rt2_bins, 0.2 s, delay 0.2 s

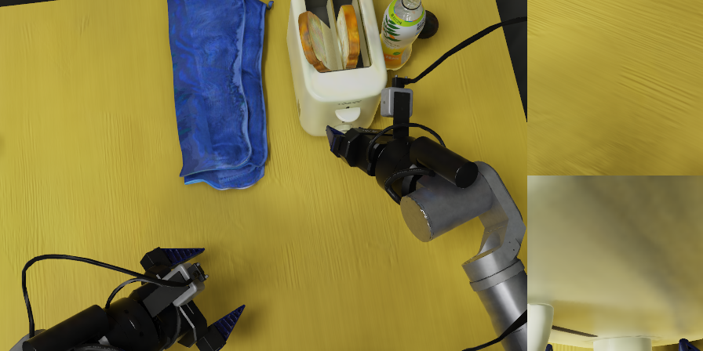R 507 -155 61, 70 29 -66, -2 -91 -42, 60. L 286 81 100, 39 -73 -56, -88 -47 0, 103. Camera 161 33 1082, 27 -4 -96, -14 -99 0

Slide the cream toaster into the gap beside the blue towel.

0 140 127 128 128 128 128 106 128 128 128 128 128 128 0
